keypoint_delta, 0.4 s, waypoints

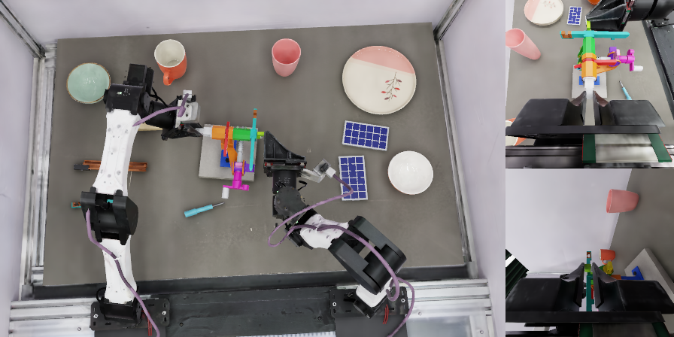R 39 1256 414, 2 0 100, 0 100 0, 15. L -139 1256 434, 86 51 -7, -7 -1 -100, 13. Camera 1441, 0 97 26, 100 0 0

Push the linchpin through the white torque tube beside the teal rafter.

R500499500500484500501520499 L500500500500500512499500487
